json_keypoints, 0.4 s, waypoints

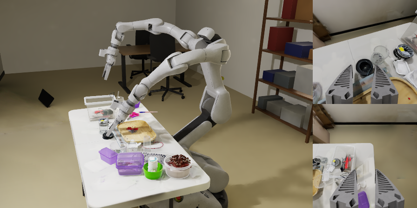R 592 -521 278, 35 0 -94, 0 -100 1, 71. L 667 -21 45, 54 -22 -81, -38 -92 0, 86. Camera 958 1691 856, -32 -88 -34, -94 34 0
{"right": {"points": [550.3, -520.1, 390.8, 591.8, -475.1, 278.0, 592.0, -566.2, 278.5]}, "left": {"points": [601.5, 5.8, 141.6, 646.6, -69.9, 44.4, 687.2, 27.9, 44.7]}}

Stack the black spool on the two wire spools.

{"right": {"points": [550.3, -519.8, 390.9, 591.9, -474.3, 278.0, 592.1, -566.7, 278.7]}, "left": {"points": [614.1, 0.3, 121.8, 659.0, -75.4, 24.6, 699.7, 22.3, 25.0]}}
